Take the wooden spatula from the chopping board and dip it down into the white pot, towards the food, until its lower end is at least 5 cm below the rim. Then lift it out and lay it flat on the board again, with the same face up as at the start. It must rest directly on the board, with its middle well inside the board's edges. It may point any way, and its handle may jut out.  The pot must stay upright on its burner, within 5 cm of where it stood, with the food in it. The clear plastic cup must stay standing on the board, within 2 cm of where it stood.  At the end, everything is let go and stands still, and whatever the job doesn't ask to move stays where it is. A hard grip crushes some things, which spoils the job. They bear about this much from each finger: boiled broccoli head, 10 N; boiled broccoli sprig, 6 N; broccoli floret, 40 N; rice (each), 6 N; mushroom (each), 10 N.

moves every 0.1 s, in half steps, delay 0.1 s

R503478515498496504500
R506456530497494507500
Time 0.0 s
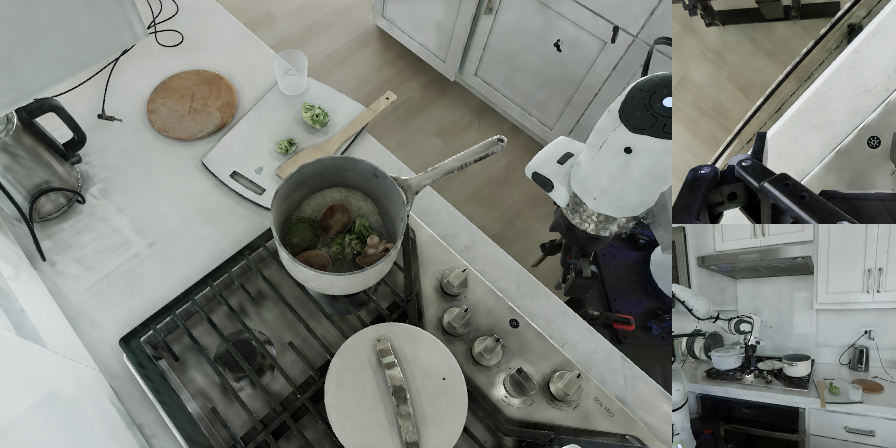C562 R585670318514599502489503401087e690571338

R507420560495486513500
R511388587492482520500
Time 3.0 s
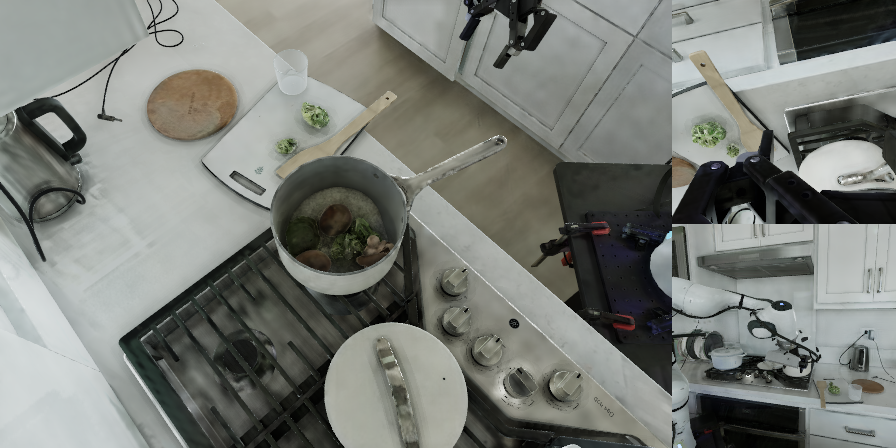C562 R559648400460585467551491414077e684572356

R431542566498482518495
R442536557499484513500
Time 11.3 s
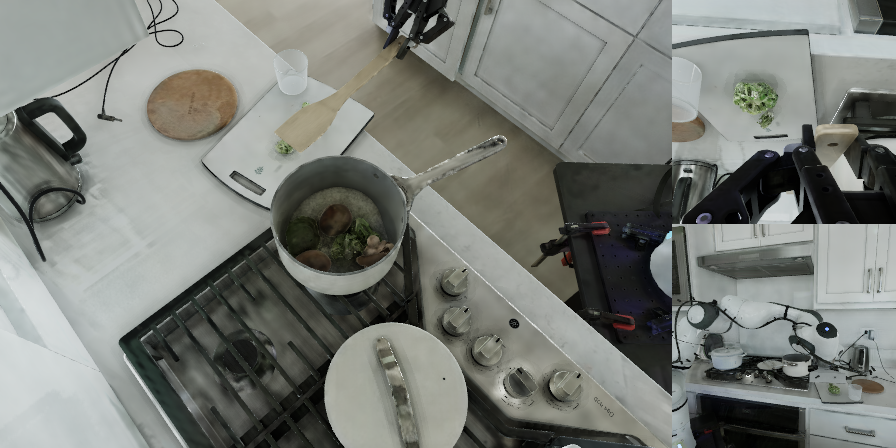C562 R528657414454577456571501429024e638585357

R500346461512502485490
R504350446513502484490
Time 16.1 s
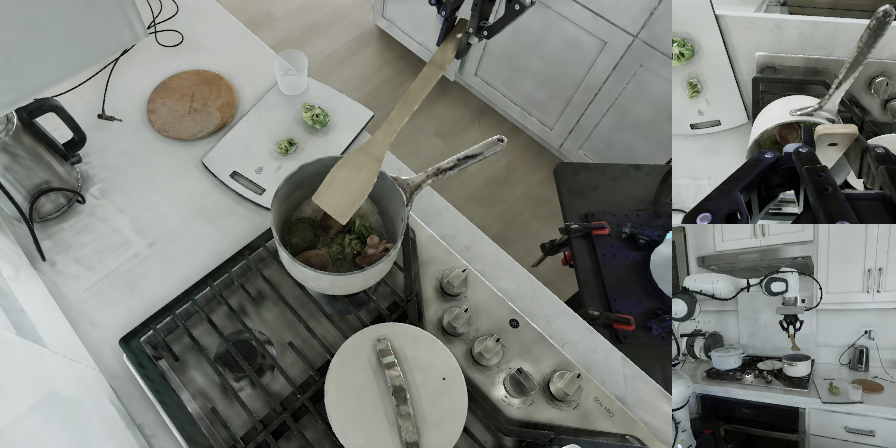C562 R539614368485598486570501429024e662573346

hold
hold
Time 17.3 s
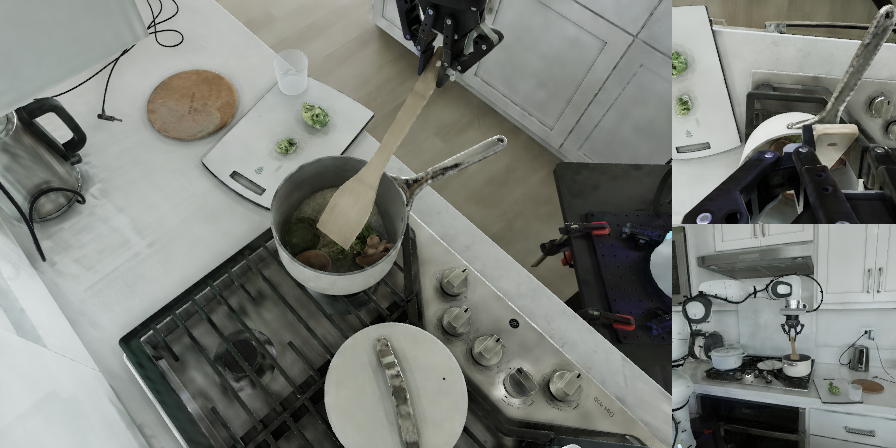C562 R533620362500600498572499430024e647578340

R488504489513504494490
R488504489511504495490
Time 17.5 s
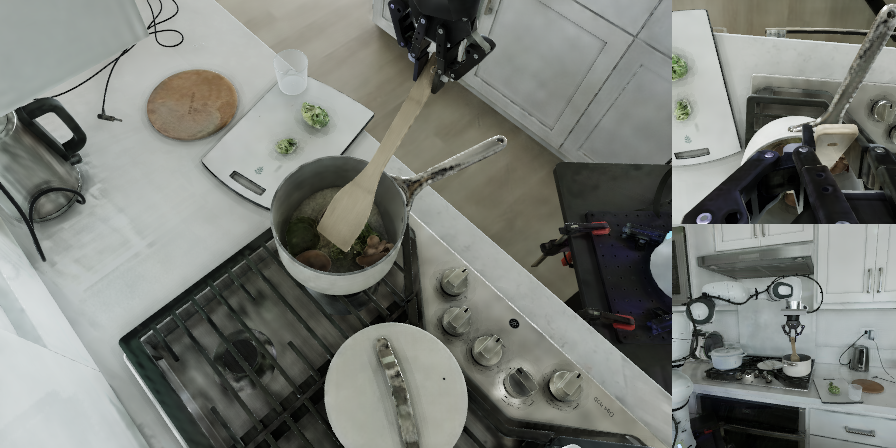C562 R532622361503600501572499430024e644579339

R490504490509504496490
R492506488509504496490
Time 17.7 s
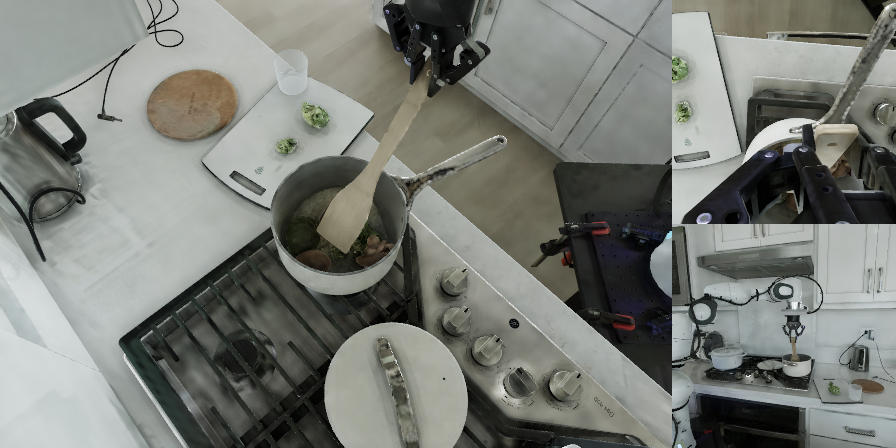C562 R531623361504600503572499430024e642580339

R491506487509504496490
R492506488508504497490
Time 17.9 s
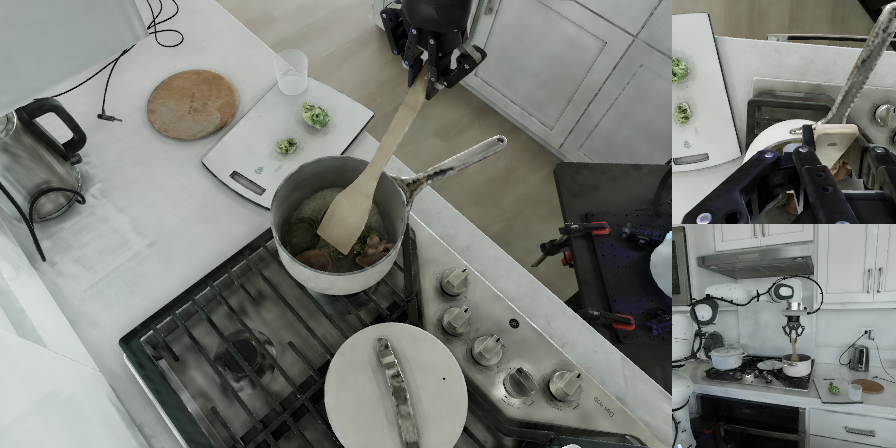C562 R531624360505600504572499430024e641581338

R493500490506504498490
R496496493506504498490
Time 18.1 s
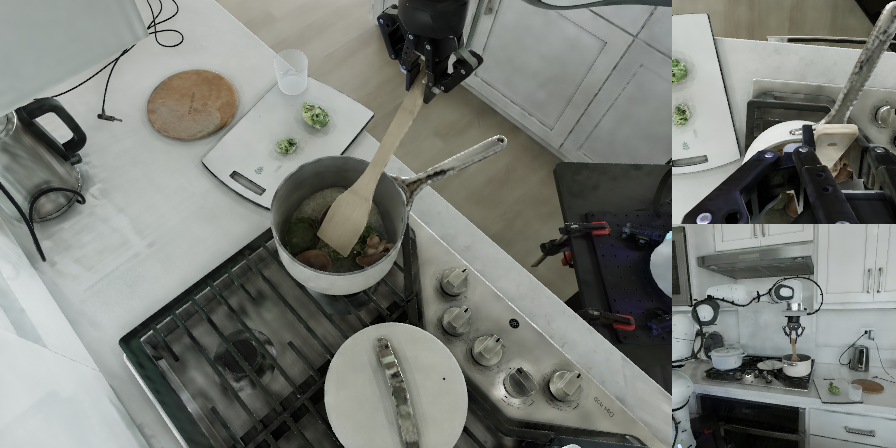C562 R530624360506600505572499431024e640581338

R498494494504506499490
R499492496506506501490
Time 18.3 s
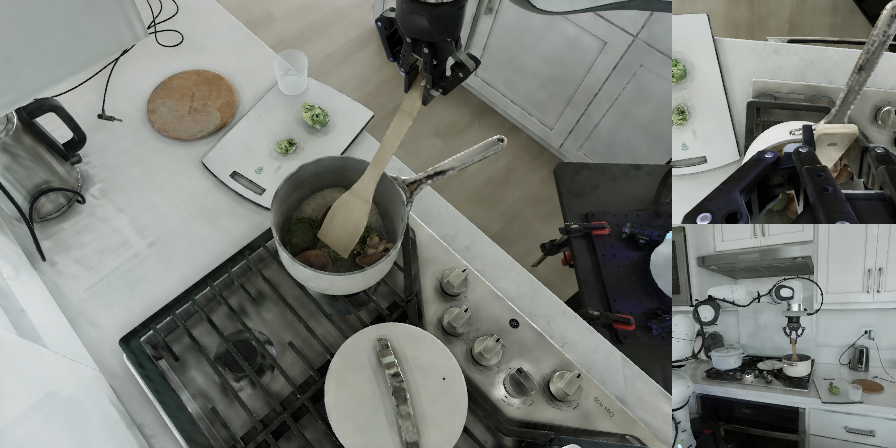C562 R530625359507600506572499431024e639582337

R501494497504504502490
R501494497
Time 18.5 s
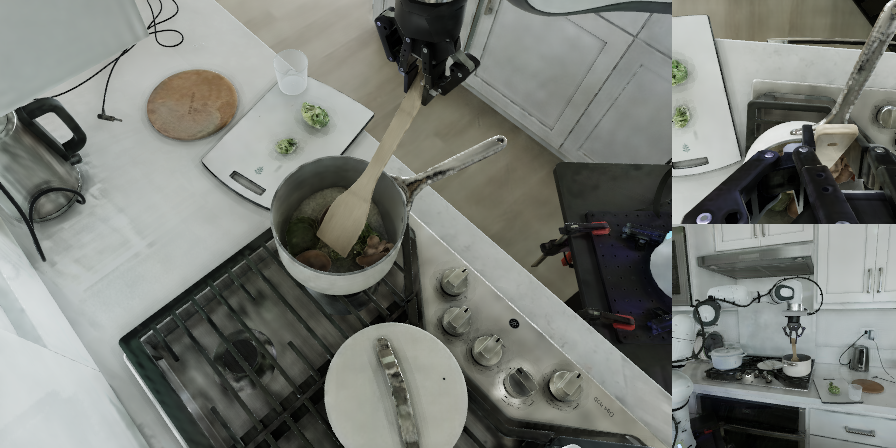C562 R530624359507600506571499430024e639582337

R501496494
R502498496
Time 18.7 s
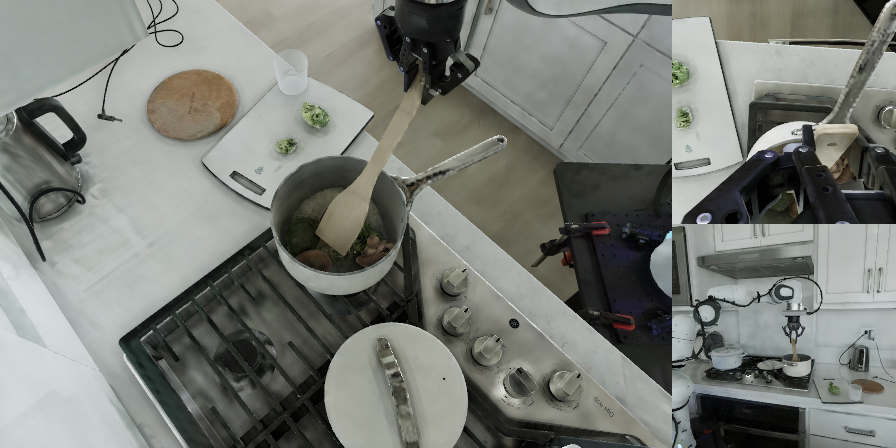C562 R529624359507599507571500429024e639582337

hold
hold
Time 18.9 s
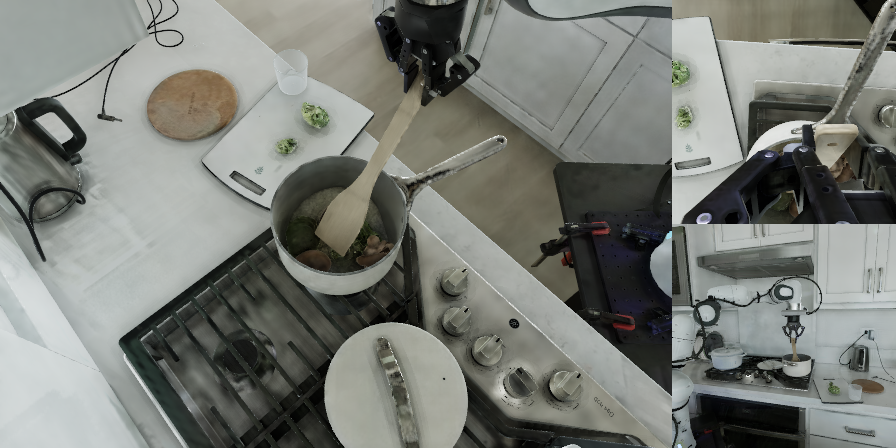C562 R529624359507599508571501429024e639582337

hold
hold
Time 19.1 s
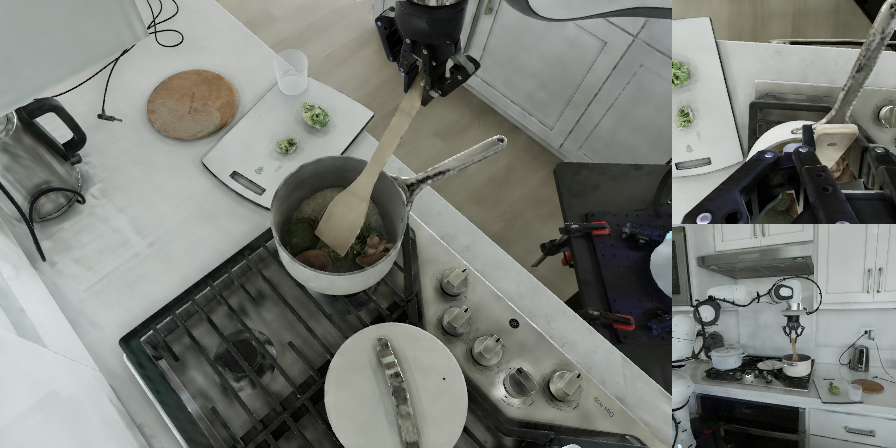C562 R529624359507599508571501429024e639582337

hold
hold
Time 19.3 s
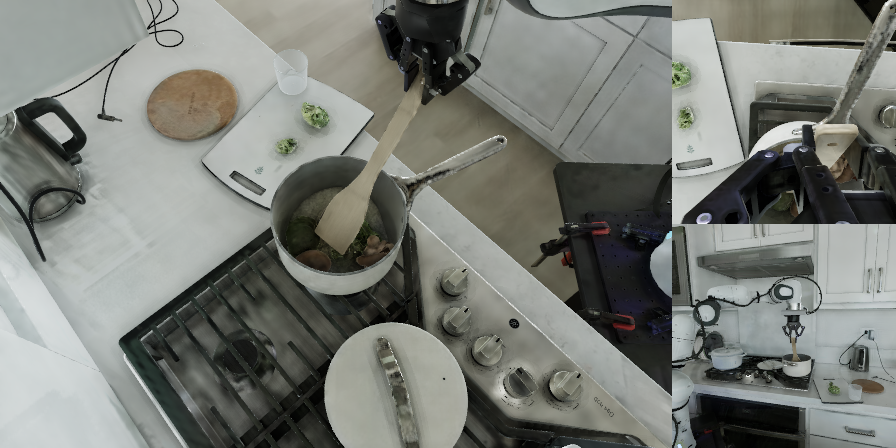C562 R529624359507599508570501429024e639582337

hold
hold
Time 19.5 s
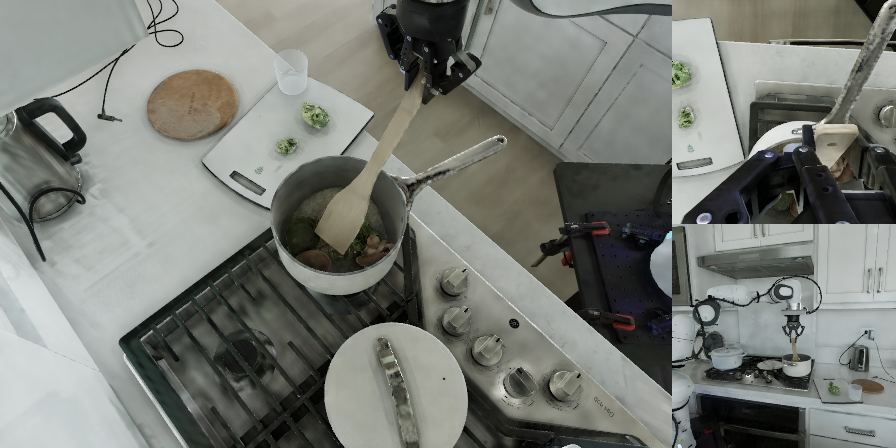C562 R530623359507599508570501429024e639582337

hold
hold
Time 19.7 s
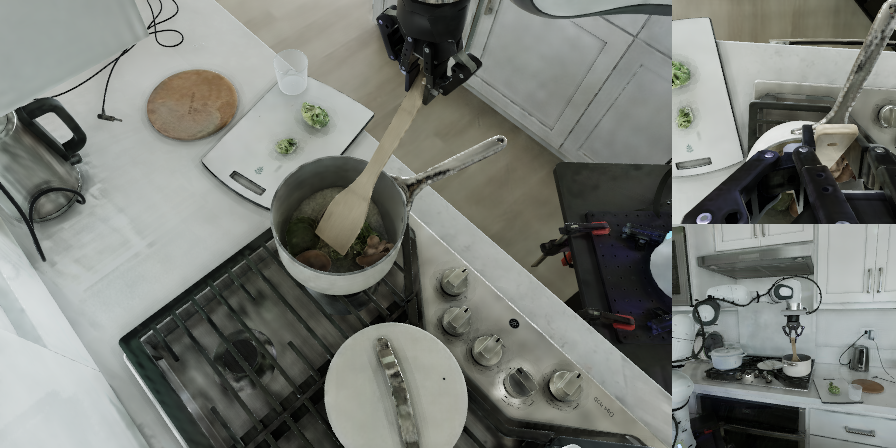C562 R530624359507599508570501429024e640582337

hold
hold
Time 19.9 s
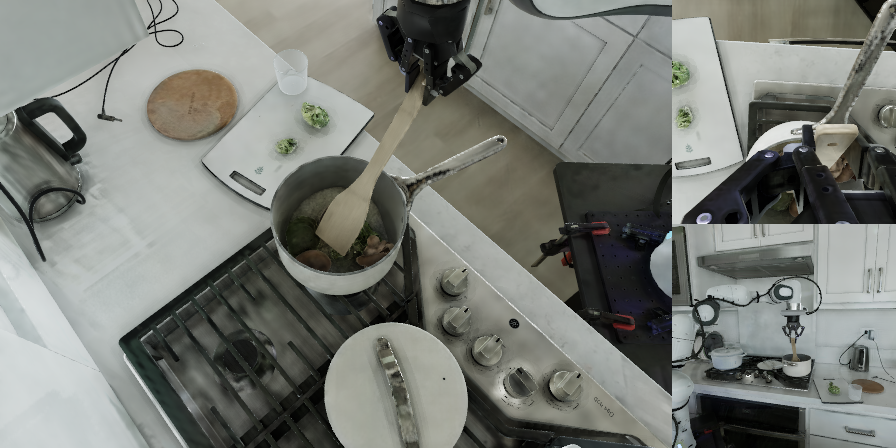C562 R530624359507600507571501429024e640582337

hold
hold
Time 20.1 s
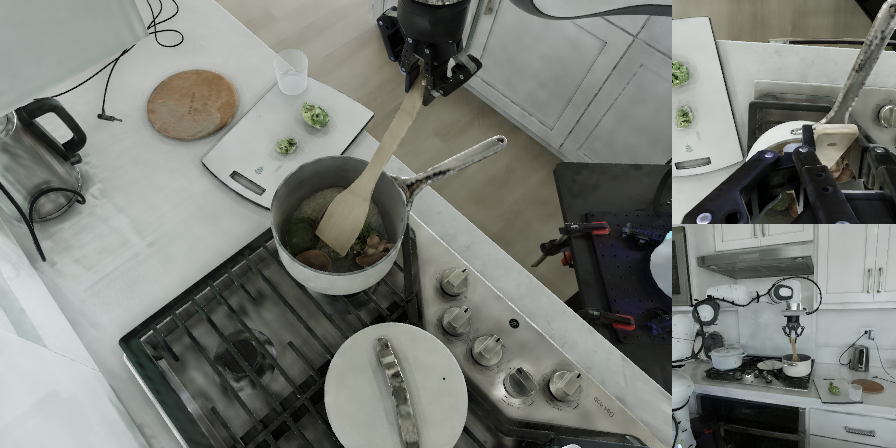C562 R530624359506600507571501429024e640581337

R509482513495500506490
R520466525487500513490
R531448549475498524490
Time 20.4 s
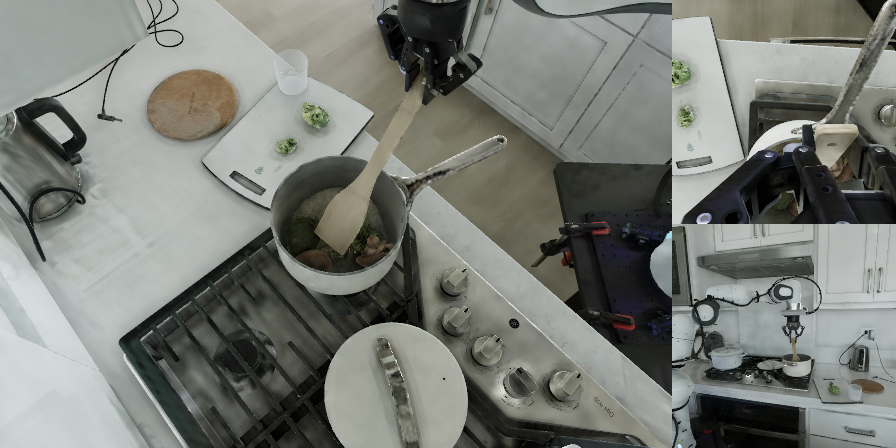C562 R530623359505600507570501429024e641581337

R541436567465496531490
R537446579458492534490
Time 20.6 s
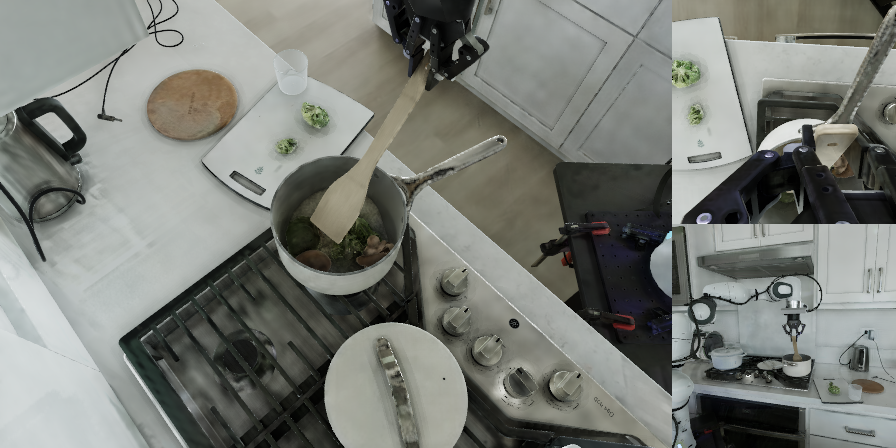C562 R531620364500600504570503429024e645579339

R527462583456490535490
R515482565463490528490
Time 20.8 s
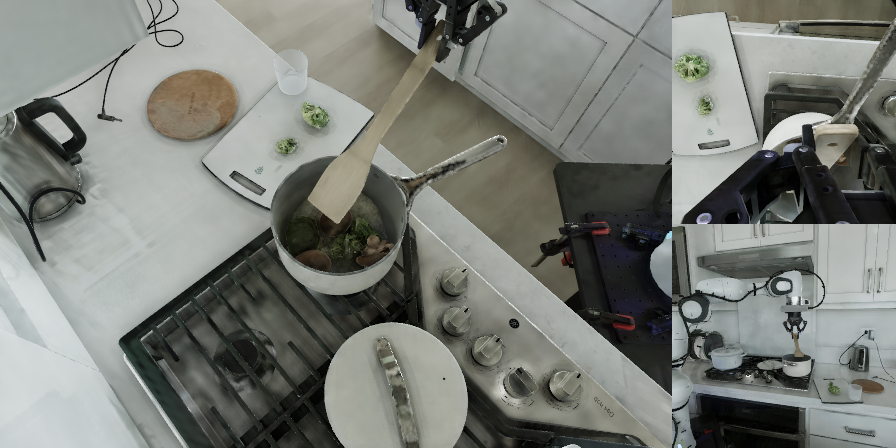C562 R534615371491599495571502429024e651576343

R497502563468488524490
R479514562472486524490
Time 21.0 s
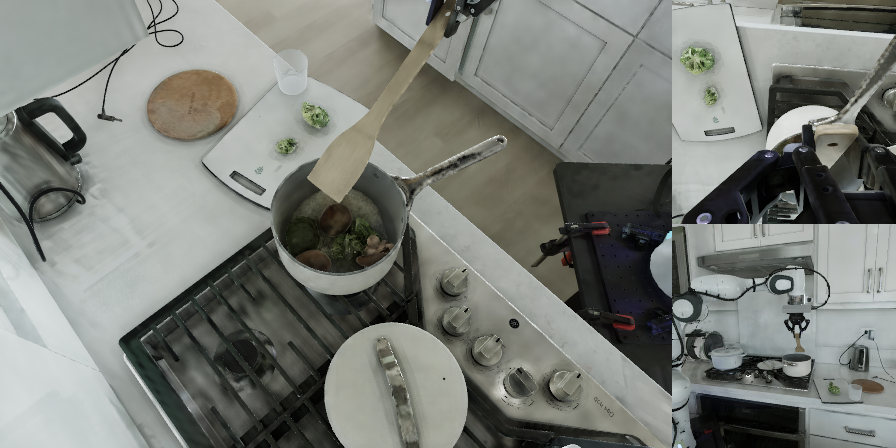C562 R537613377484598486572501430024e655575346

R468520570472486524490
R460530580474488522490
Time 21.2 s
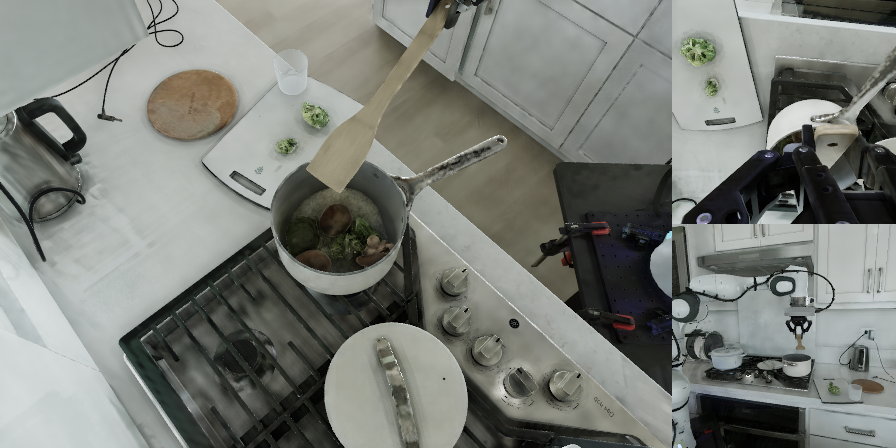C562 R537614382480596478574500432024e656575348

R455536586476488521490
R449542588479488519490
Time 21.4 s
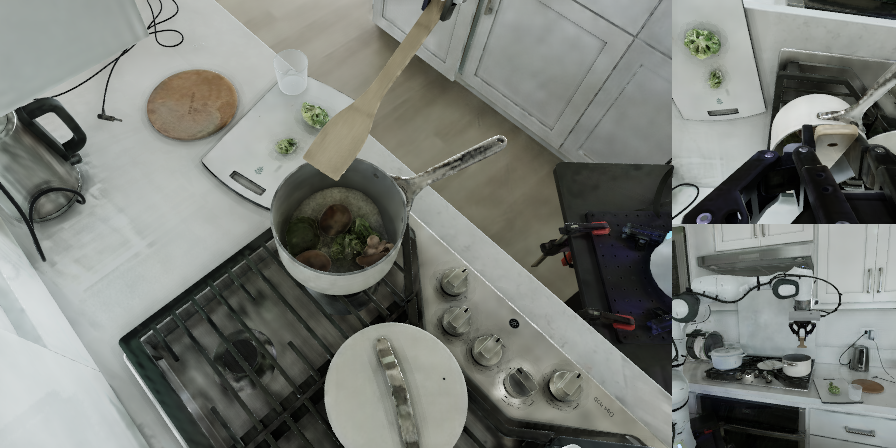C562 R536616388475593471575499434024e655575350

R453530566486490515490
R449532564487490513490
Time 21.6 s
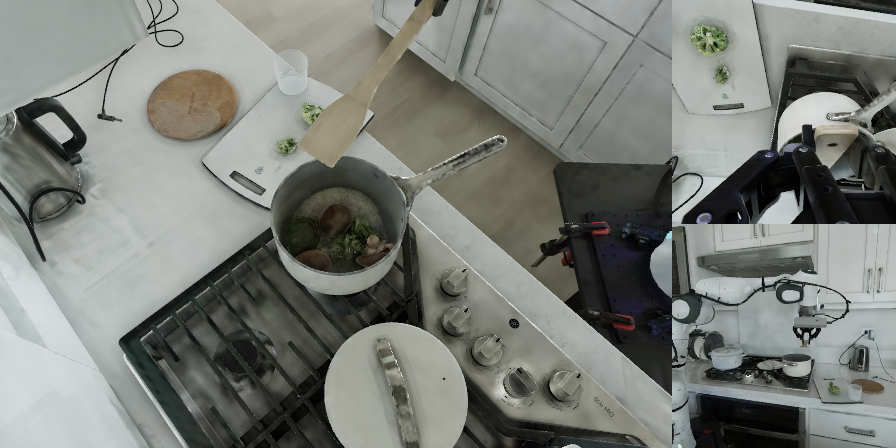C562 R534620394472590466576499435024e652577352

R447534560487488513490
R446540566486486515490
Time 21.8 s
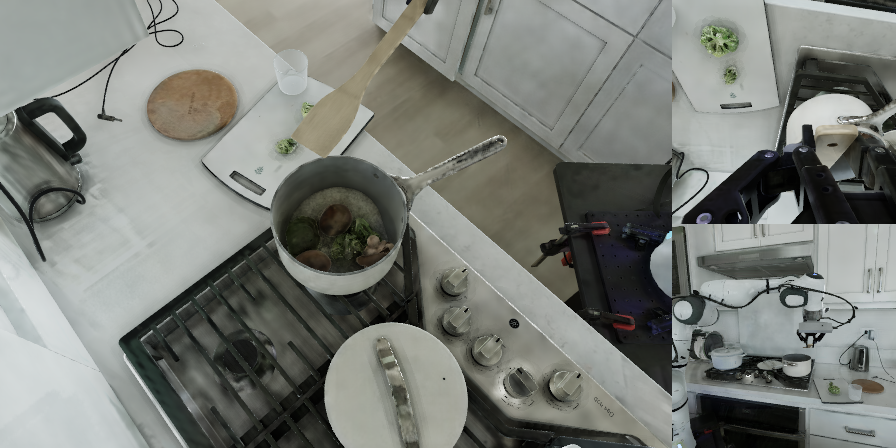C562 R532623398469588463577500436024e648579353

R455534555488486511490
R455544555487486509490
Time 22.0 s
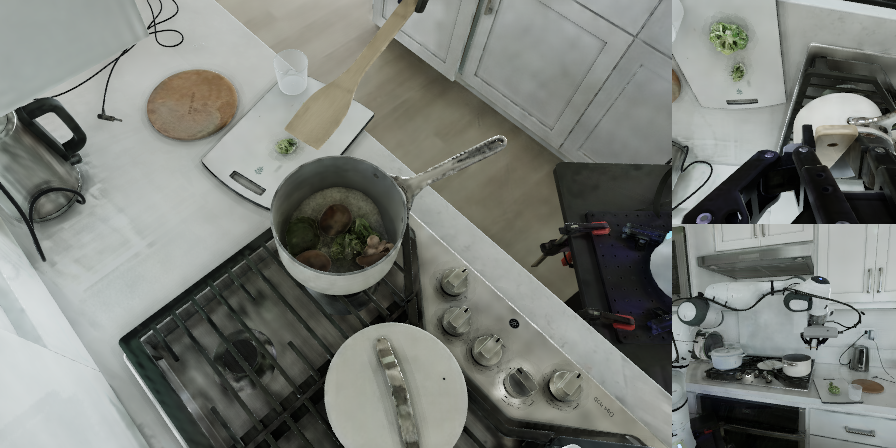C562 R529626402467585460577500437024e644581356

R454548553487486509490
R449556557486486512490
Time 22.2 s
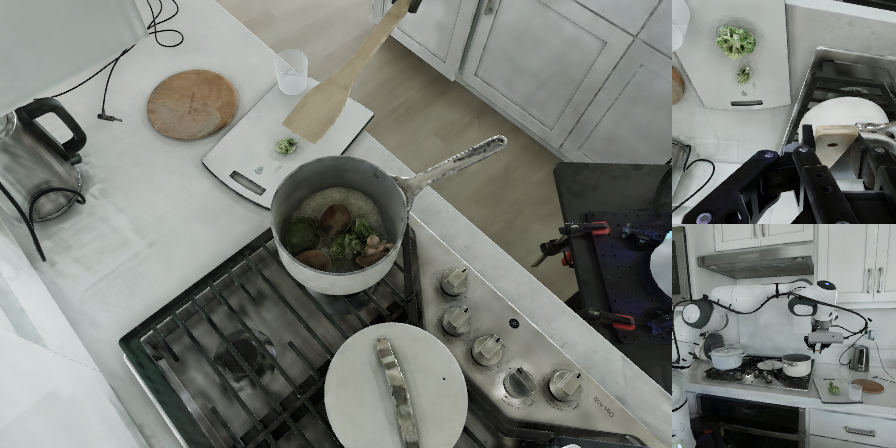C562 R528629406466583457578500438024e641584358

R457546546490488510490
R460554544490486510490
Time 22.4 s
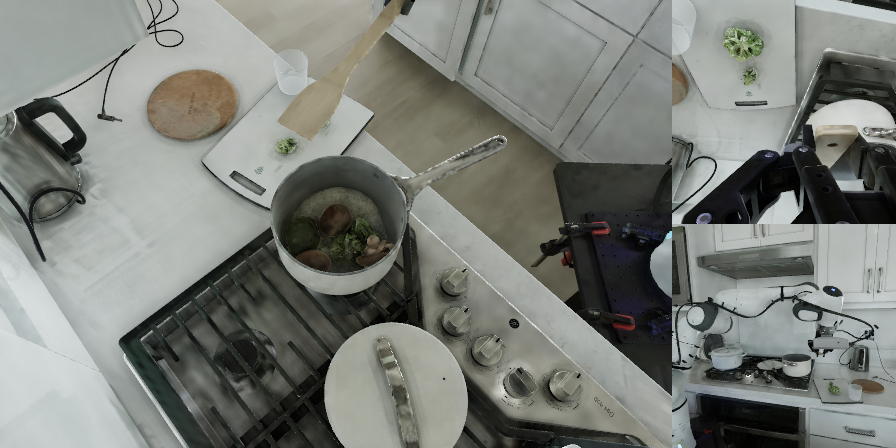C562 R525634410464581454579500439024e637587361

R461560539488486508490
R460568541487486509490
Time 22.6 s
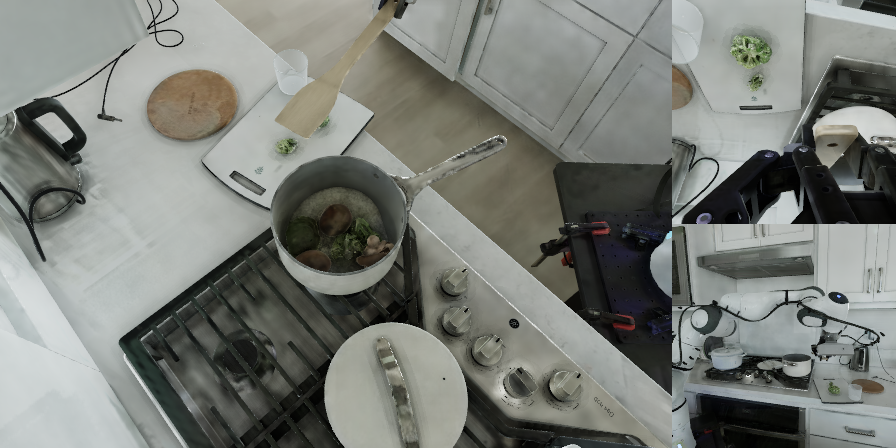C562 R524638413464580452580500440024e634590364

R466556535488488508490
R470564530490488510490
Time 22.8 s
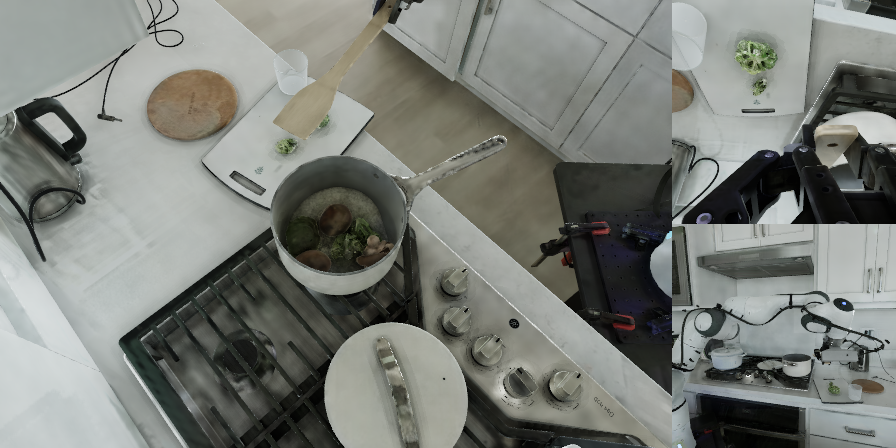C562 R522643416464579450581500441024e632593367

R471570525490488510490
R471578522490490510490
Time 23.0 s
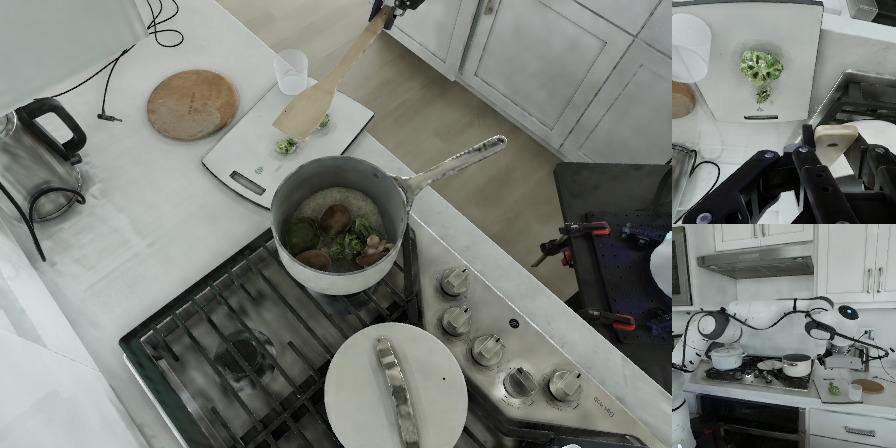C562 R521648418464578449581499442024e630596369

R475562520490492510490
R475568520492492510490
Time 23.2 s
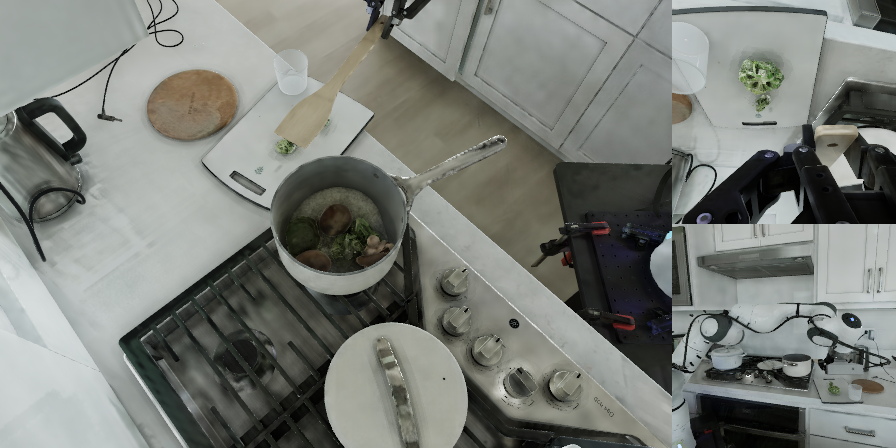C562 R520654419464577447582498443024e628598371

R474574518492494510490
R475584517493494512490
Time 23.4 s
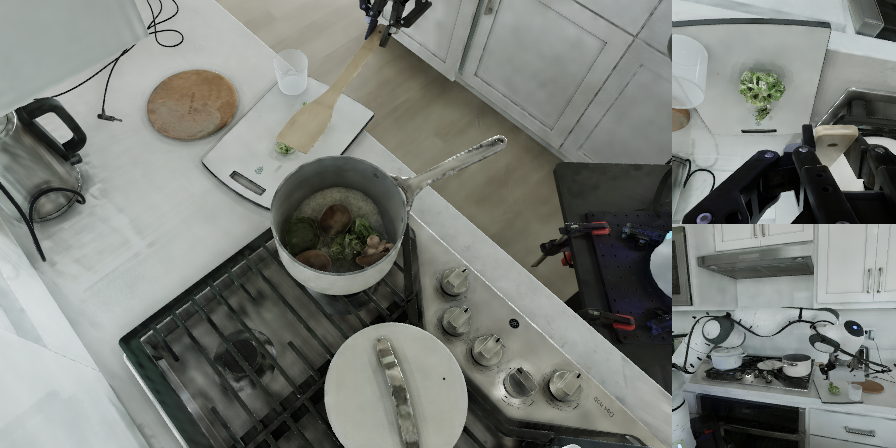C562 R520659420465576446583498444024e627600372

R477568513494496509490
R481574511494496509490
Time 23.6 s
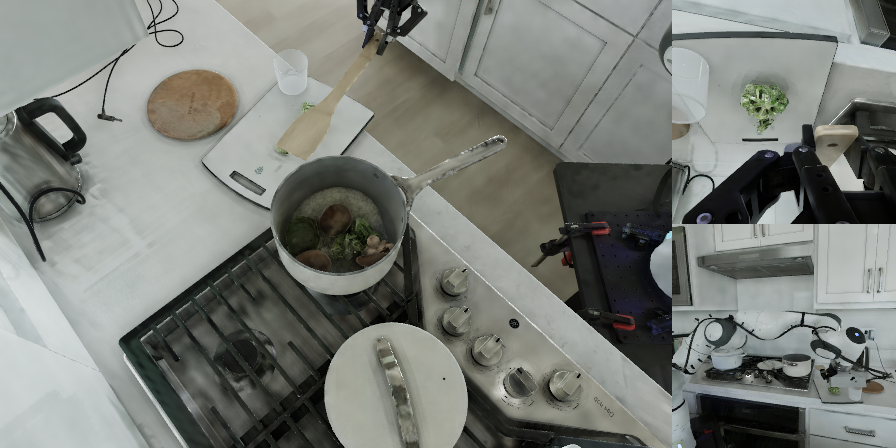C562 R519665421465576445583498444024e626603373

R484576508492496510490
R485584506493496512490
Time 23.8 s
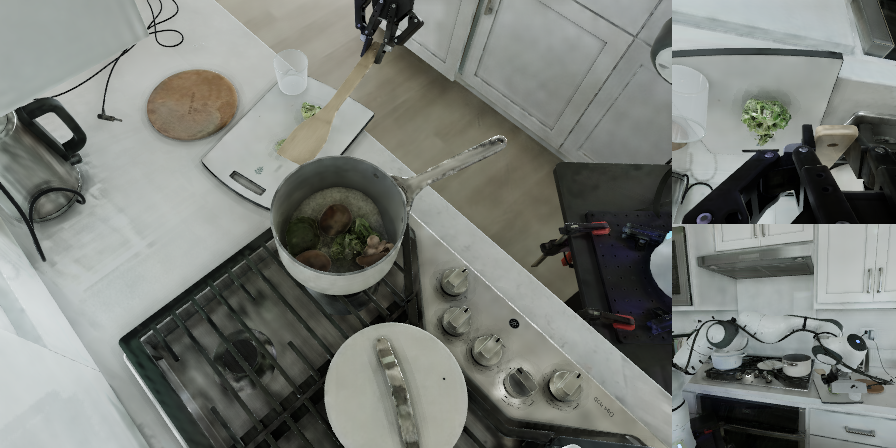C562 R519671421465576445583498444024e624604374

R486570507492498510490
R487566506492498510490
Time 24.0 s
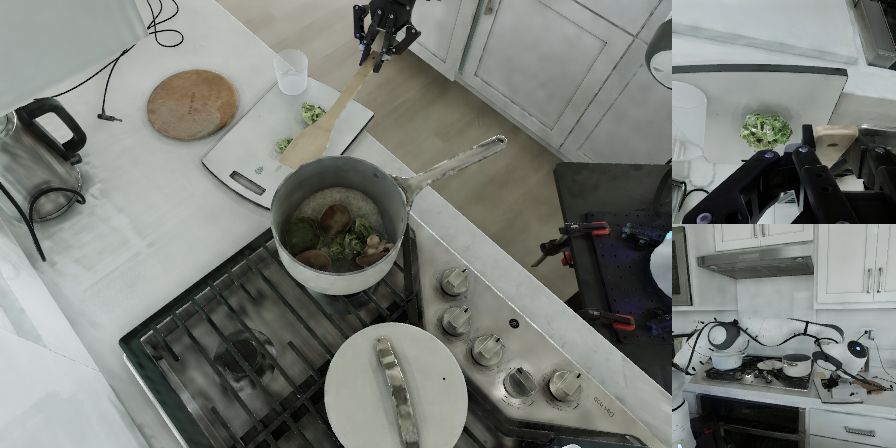C562 R518677421465576445583498445024e623606374

R486558505492498510490
R486552505493498512490
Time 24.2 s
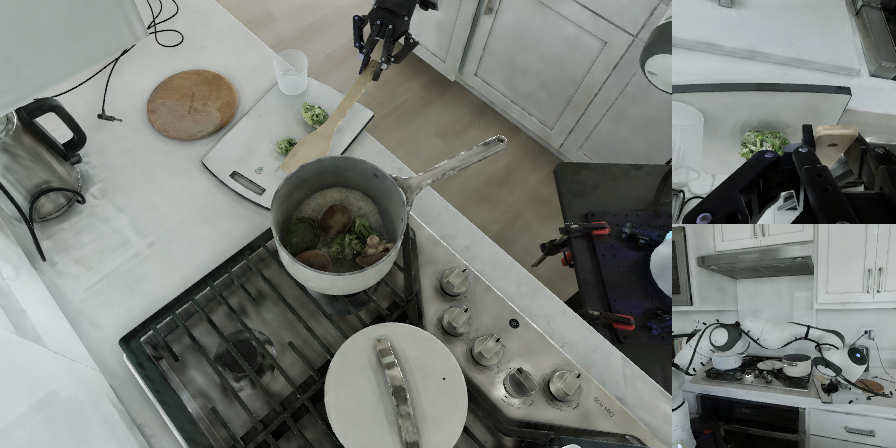C562 R518682421465576445583498445024e623607374

R486546505493498512490
R486540505492498510490
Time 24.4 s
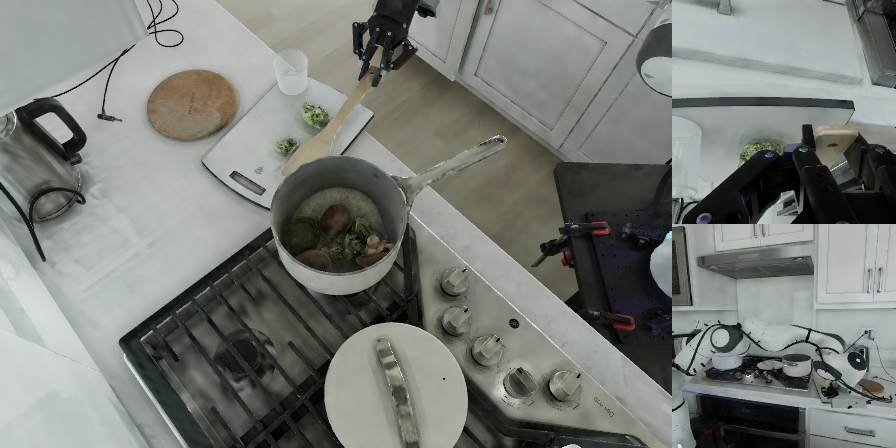C562 R518686421465576444584498445024e622608375

R487528506492498510490
R487522506494500509490
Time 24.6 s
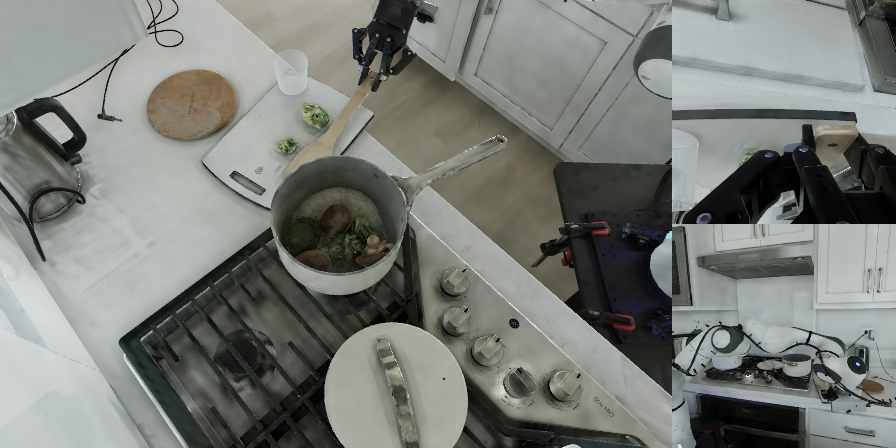C562 R518689421465575444584498445024e621609375

R486520507495500511490
R486520505495500511490
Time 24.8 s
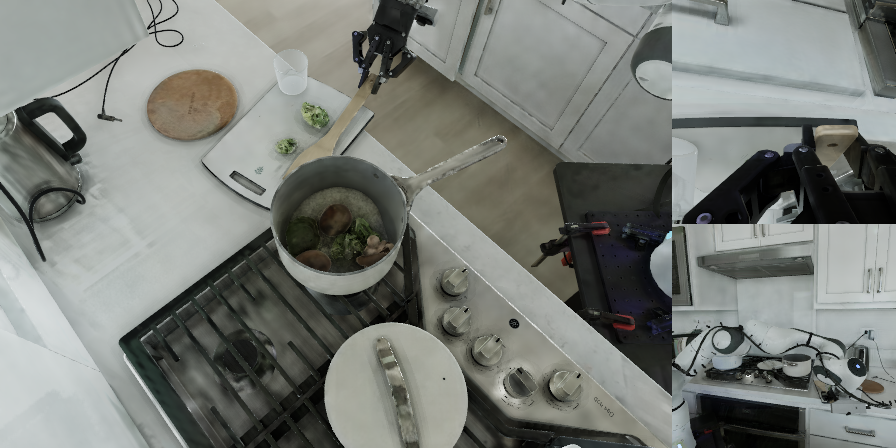C562 R518690421466576444584498445024e621610375

R486522505493498512490
R488522503492498510490
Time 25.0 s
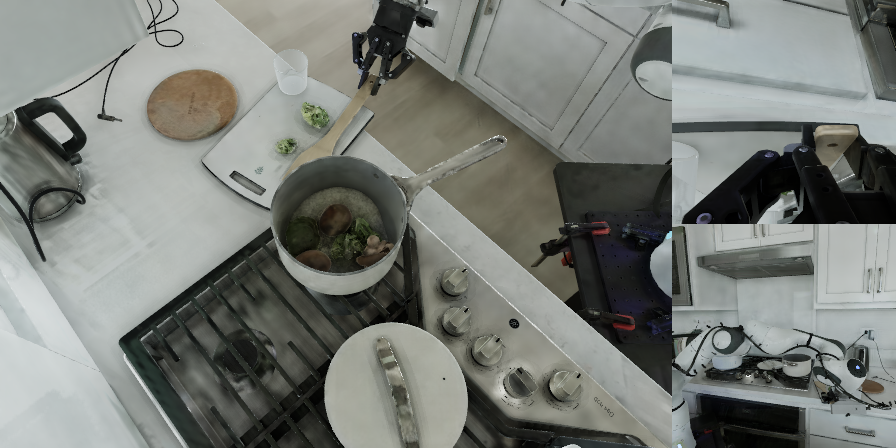C562 R518691421465576445584498445024e621610375

R486520505492498510490
R487516506494500509490
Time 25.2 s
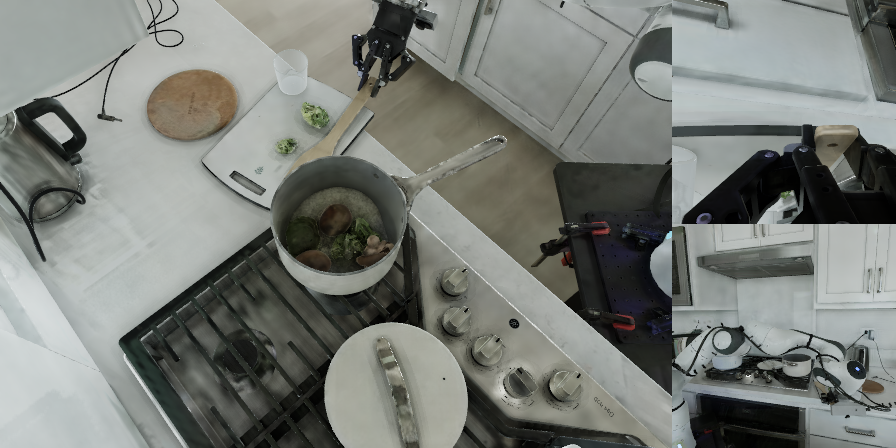C562 R518692421465575444584498445024e621610375

R487512506494500509490
R487510506494500509490
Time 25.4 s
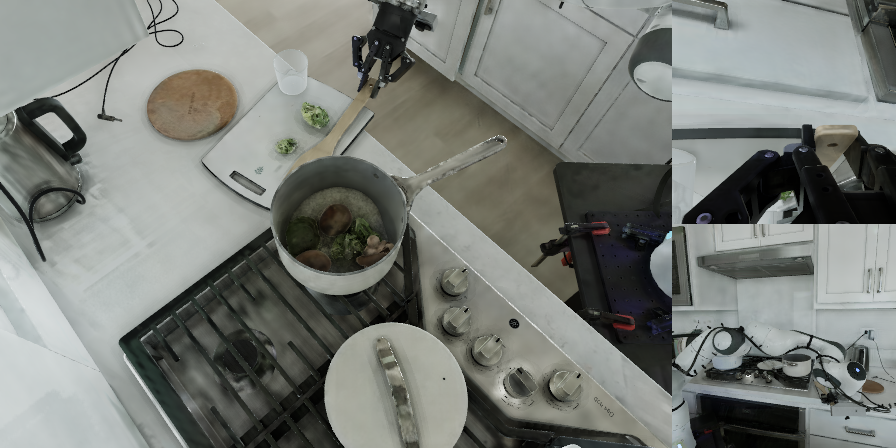C562 R518693421465575444584498445024e621610375

R487510506494500509490
R487510506494498509490
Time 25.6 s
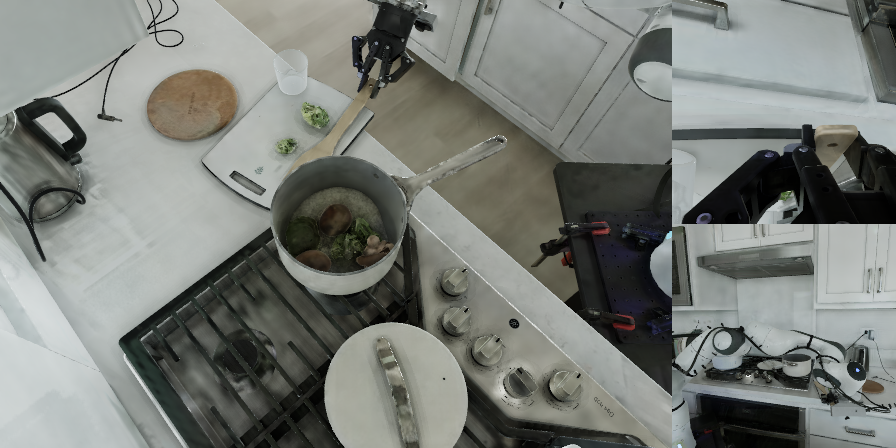C562 R518693421465575444584498445024e621611375

R490508507496498508490
R493504507496498505490
